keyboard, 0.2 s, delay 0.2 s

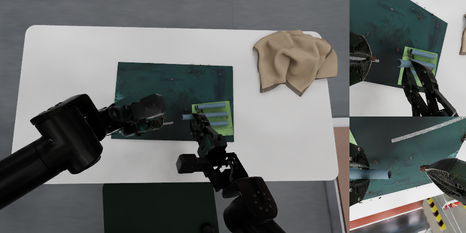R 106 765 132, -29 59 75, 23 -72 66, 17. L -9 727 120, 51 84 16, 27 1 -96, 5. Camera 850, 5 98 17, 100 -5 0

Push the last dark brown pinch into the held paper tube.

R> x7 L> d8 f4 w1 x4
